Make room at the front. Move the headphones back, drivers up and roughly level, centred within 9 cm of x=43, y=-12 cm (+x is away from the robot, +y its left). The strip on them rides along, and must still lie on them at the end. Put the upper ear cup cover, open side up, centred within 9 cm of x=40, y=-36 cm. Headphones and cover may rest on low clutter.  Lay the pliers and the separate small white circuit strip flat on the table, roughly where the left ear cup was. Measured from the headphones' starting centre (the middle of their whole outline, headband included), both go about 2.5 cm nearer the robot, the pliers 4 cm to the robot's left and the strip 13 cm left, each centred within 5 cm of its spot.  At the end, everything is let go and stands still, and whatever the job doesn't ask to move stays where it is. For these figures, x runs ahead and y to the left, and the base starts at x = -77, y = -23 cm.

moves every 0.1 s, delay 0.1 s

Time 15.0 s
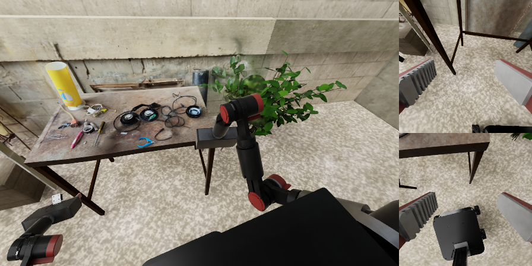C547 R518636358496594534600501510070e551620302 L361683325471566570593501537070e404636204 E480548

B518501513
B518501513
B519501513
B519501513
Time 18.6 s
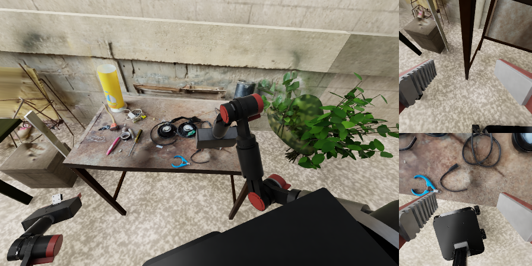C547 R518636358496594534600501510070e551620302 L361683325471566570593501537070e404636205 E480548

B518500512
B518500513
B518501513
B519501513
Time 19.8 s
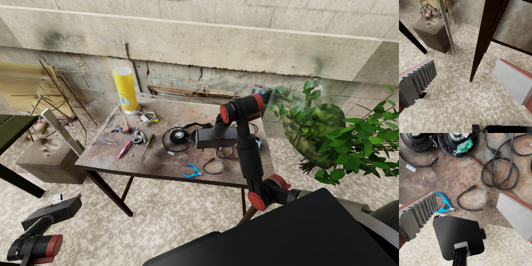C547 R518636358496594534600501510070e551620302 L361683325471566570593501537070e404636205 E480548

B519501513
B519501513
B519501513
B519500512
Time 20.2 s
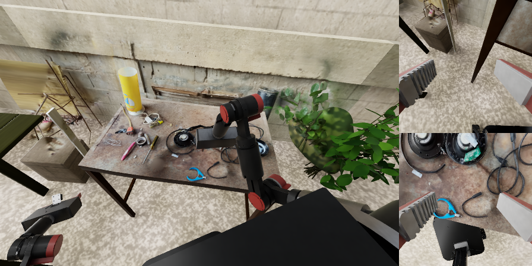C547 R518636358496594534600501510070e551620302 L361683325471566570593501537070e404636205 E480548

B518500512
B518500512
B518500513
B519500513
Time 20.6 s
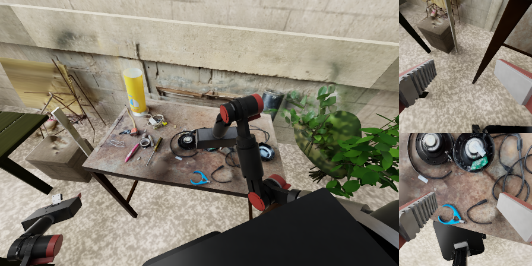C547 R518636358496594534600501510070e551620302 L361683325471566570593501537070e404636205 E480548

B519500513
B519500513
B519500513
B518500513
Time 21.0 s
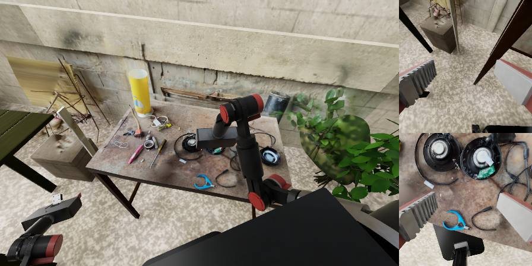C547 R518636358496594534600501510070e551620302 L361683325471566570593501537070e404636204 E480548

B518500512
B518501512
B519501512
B519501513
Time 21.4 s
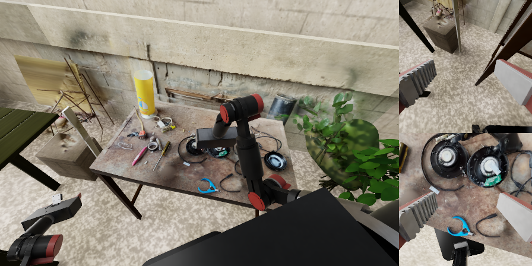C547 R518636358496594534600501510070e551620302 L361683325471566570593501537070e404636205 E480548

B519500513
B519500513
B519500513
B519500513
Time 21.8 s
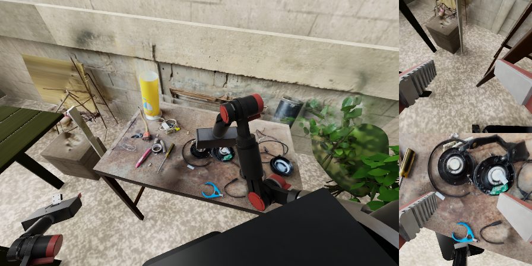C547 R518636358496594534600501510070e551620302 L361683325471566570593501537070e404636205 E480548

B519500512
B518500512
B518500512
B518500513
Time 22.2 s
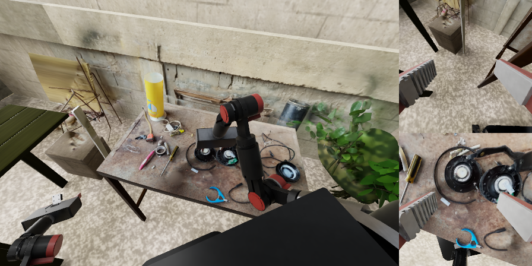C547 R518636358496594534600501510070e551620302 L361683325471566570593501537070e404636204 E480548

B514500509
B509500506
hold
hold
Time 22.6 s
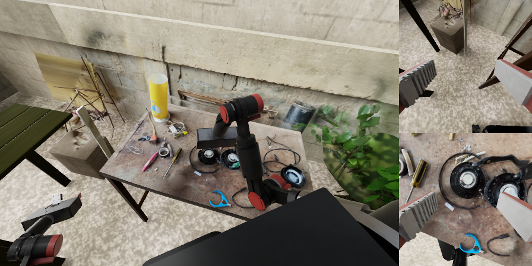C547 R518636358496594534600501510070e551620302 L361683325471566570593501537070e404636205 E480548

hold
hold
R500505503
R500509507
R500519513
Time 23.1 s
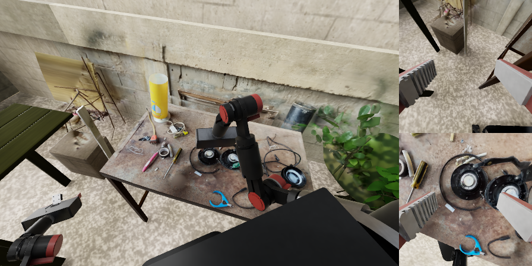C547 R517637359496594535599501510070e552621301 L361683325471566570593501537070e404636205 E480548

R501529518
R501531517
R500530515
R500522509
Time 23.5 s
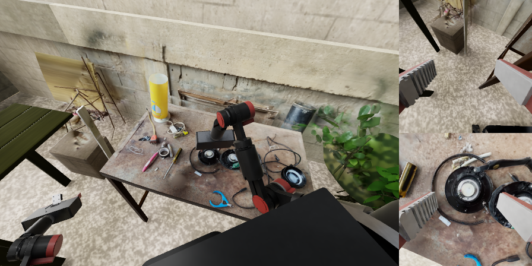C547 R517649367496594535599501510070e555623300 L361683325471566570593501537070e404636204 E480548

R500514505
R500507502
hold
hold
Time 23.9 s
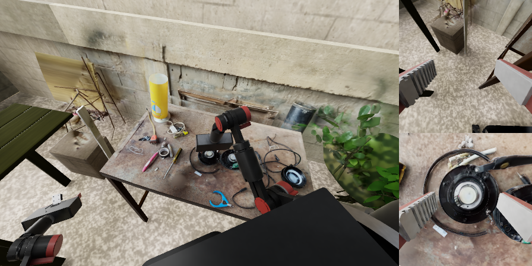C547 R517654368496594535599501510070e557625299 L361683325471566570593501537070e404636204 E480548

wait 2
R500505502
R500511504
R501514504
R501515504
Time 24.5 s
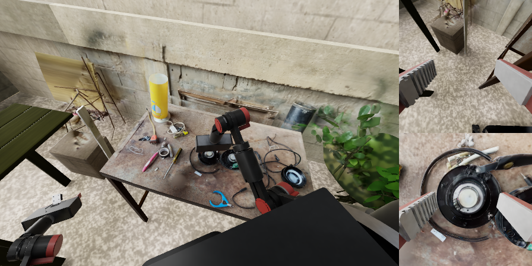C547 R517657370496594535599501510070e557625298 L361683325471566570593501537070e404636204 E480548

R500512503
R500508503
R500504502500501499460
R500501500500501499460
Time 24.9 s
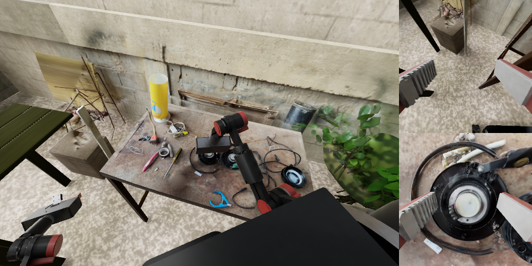C547 R517662371496594535600501510065e558626297 L361683325471566570593501537070e404636204 E480548

R500499500500500500460
R500499500500500500460
R500500500500500500460
R500500500500500500460
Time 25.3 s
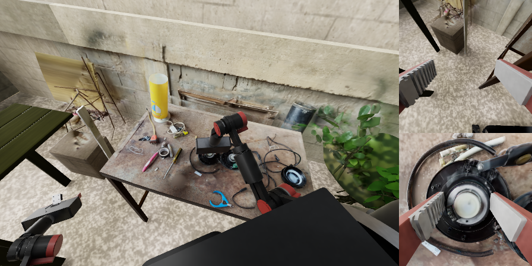C547 R518663371497594534600500509052e558626298 L361683325471566570593501537070e404636204 E480548

R500492500
R500484500
R500482500
R500482501
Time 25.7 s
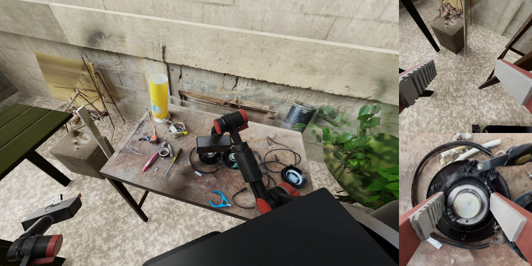C547 R518660370497594534600500509051e558625299 L361683325471566570593501537070e404636204 E480548

R500490501
R500497500
hold
hold
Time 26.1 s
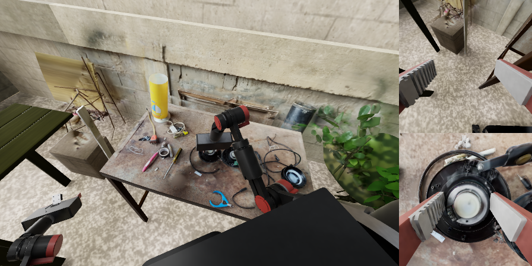C547 R518656370497594534600500509051e557624300 L361683325471566570593501537070e404636204 E480548

hold
R502499505
R504499510
R508499521
R512499530
R515499536
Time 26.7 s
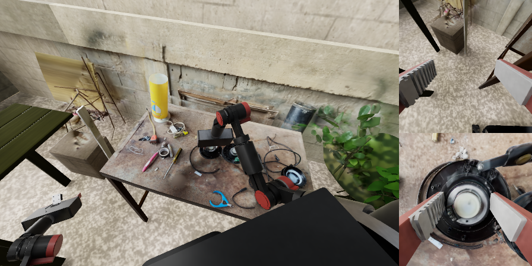C547 R520656377497594534600500509051e558622304 L361683325471566570593501537070e404636204 E480548

R517499540
R518498541
R518498541
R517498541
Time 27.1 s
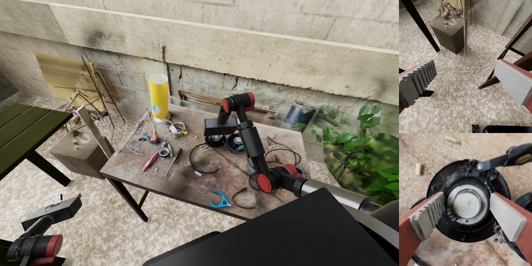C547 R527656394497594534600500509051e561617315 L361683325471566570593501537070e404636204 E480548

R517498542
R514504534
R511510525
R506513513
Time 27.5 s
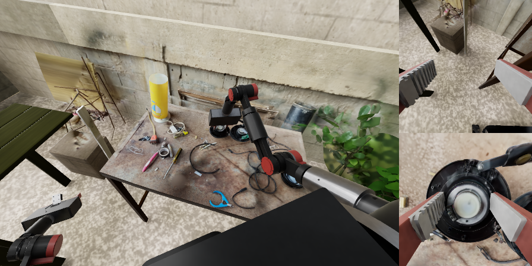C547 R534657410497594534600500509051e564611324 L361683324471566570593501537070e404636204 E480548

R501514503
R500511500
R500508500
R500504500
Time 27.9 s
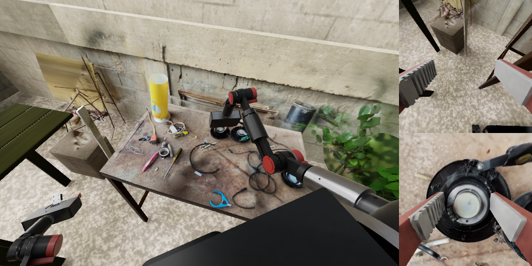C547 R535662412497594534600500509051e565611325 L361683324471566570593501537070e404636204 E480548

hold
R500500500500500500517
R500499500500500500517
R500499500500500500513
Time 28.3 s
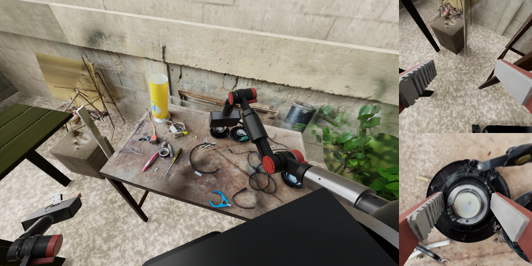C547 R534662412497594535600500509060e565611325 L361683324471566570593501537070e404636204 E480548

hold
hold
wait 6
R501493498
R501486495
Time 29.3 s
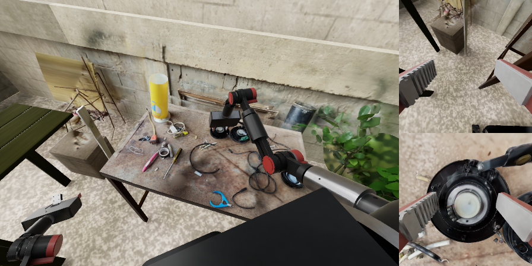C547 R535662412497594534600500509068e565611325 L361683324471566570593501537070e404636204 E480548

R503473488
R506463481
R516467474498501499500
R524473468497503498500
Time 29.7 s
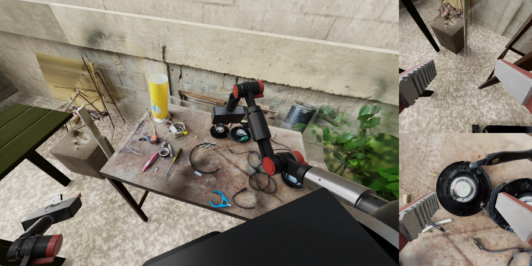C547 R537650406497594534600500509068e566612324 L361683324471566570593501537070e404636204 E480548

R533484462494506497464
R540491458492507496464
R542495456492507496474
R543496457493507496486
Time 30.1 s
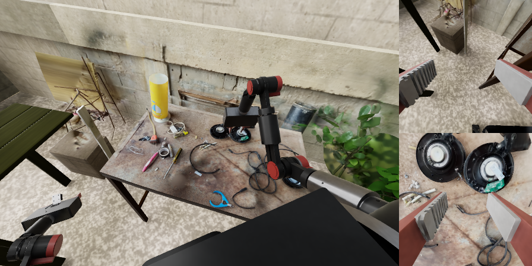C547 R552643389504597525600496501041e571616322 L361683325471566570593501537070e404636204 E480548

R543496457492507496495
R543495457492507496500
R543495457493507496500
R543496457493507496500
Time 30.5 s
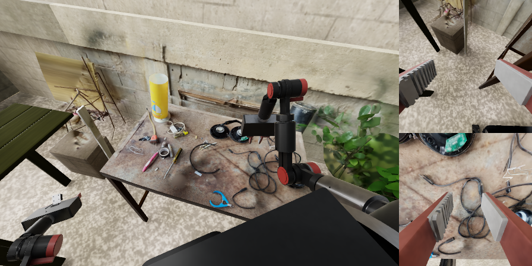C547 R571641370512598513599489491033e581620319 L361683325471566570593501537070e404636204 E480548

R543496457493507496500
R543496458493507496500
R537504465494506497500
R530512472495505497500
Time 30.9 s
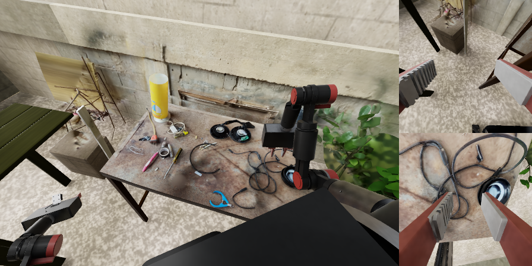C547 R589640352519598501597482482033e593623315 L361683325471566570593501537070e404636205 E480548

R522522481497503498500
R517530488
R510525493e498512473
R505518497e493508482
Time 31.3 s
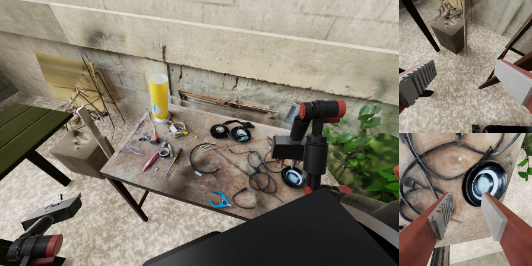C547 R599650344521598496596479480033e600628305 L361683325471566570593501537070e404636204 E480548

R502509499
R500502499
hold
hold
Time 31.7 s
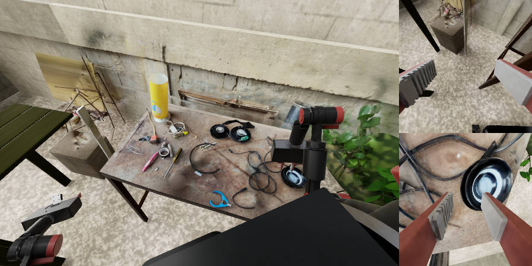C547 R599653344521598497596479480033e598631300 L361683325471566570593501537070e404636204 E480548

R502507500
R503515500
R504519499
R505521499
R503516499
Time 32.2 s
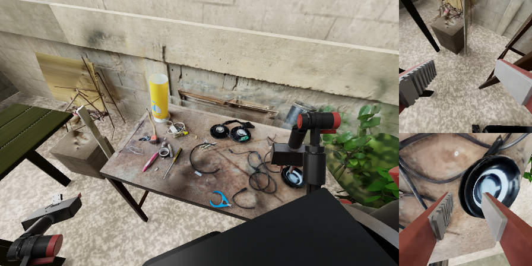C547 R601660345521598497596479480033e598632296 L361683325471566570593501537070e404636204 E480548

R502511498
R501505499
hold
hold
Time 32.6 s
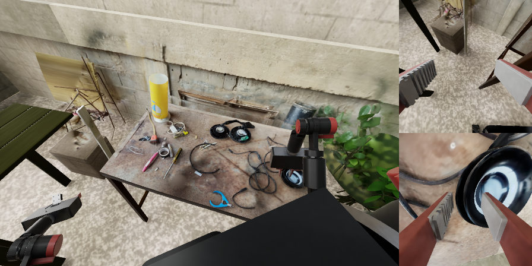C547 R602664344521598497596479480033e599633292 L361683325471566570593501537070e404636204 E480548

hold
R500500500499500500467
R500500500499500500467
R500500500500500500478
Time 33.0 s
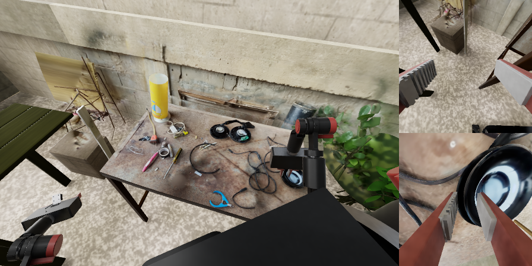C547 R602664344521598496596479480016e599633293 L361683325471566570593501537070e404636204 E480548

R500500500500500500490
hold
hold
hold
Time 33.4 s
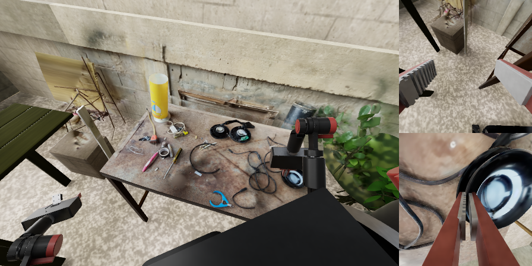C547 R602664344521598496596479480003e599633293 L361683325471566570593501537070e404636204 E480548

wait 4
R500494500
R500489500
R501483502
R501479503
R501472505
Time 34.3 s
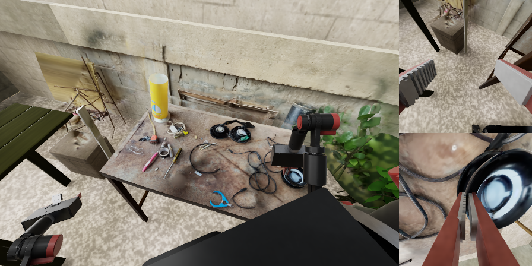C547 R602659344520598495596479480003e599632297 L361683325471566570593501537070e404636204 E480548

R501466507
R501473507
R501483505
R501492502
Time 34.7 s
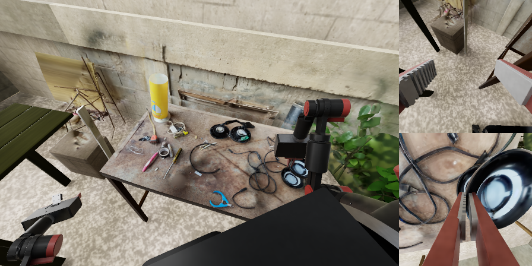C547 R602648347520598496596479480003e600628307 L361683325471566570593501537070e404636204 E480548

R501497501
R500499500
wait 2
R500496507
R501493513
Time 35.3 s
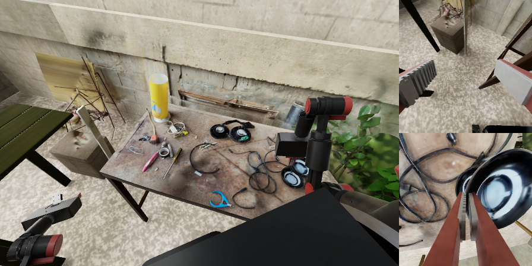C547 R602646347520598496596479480003e601626309 L361683325471566570593501537070e404636204 E480548

R503491527500497500497
R503489539500494500497
R504492545501484500497
R504497549501476501497
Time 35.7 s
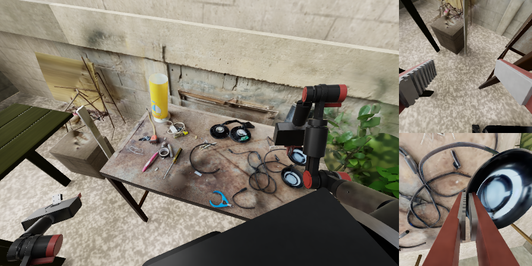C547 R603643360521598498597479489003e601621317 L361683325471566570593501537070e404636204 E480548

R504498551500475500497
R505498552500475500497
R505499552500476500497
R504499552501475500497
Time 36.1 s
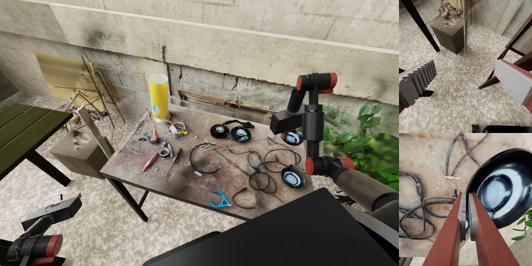C547 R605643383520598505594479527003e603614326 L361683325471566570593501537070e404636204 E480548

R503505542501479500497
R503512532500483500497
R502521519500491500497
R501529510
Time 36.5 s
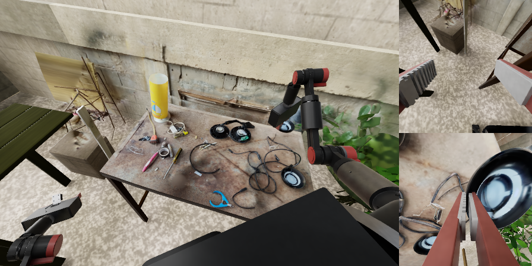C547 R606646400518598512582479553003e604609331 L361683324471566570593501537070e404636204 E480548

R500533504
R500534501
R500527500
R499519499
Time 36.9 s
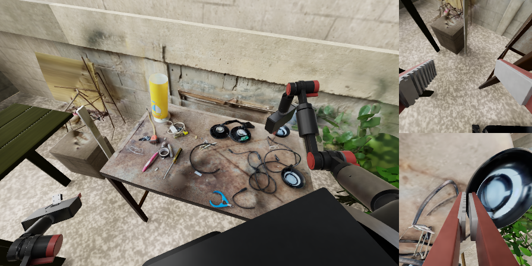C547 R607660402518598512582478554003e604612328 L361683324471566570593501537070e404636204 E480548

R500513499
R500509500
R500504500
hold
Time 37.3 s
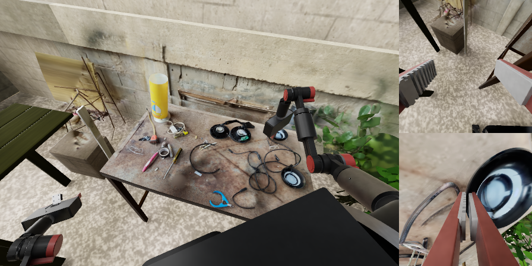C547 R607665402518598512582478554003e603614326 L361683324471566570593501537070e404636204 E480548

R500500500500500500519
R500500500500500500519
R500499500500500500512
hold
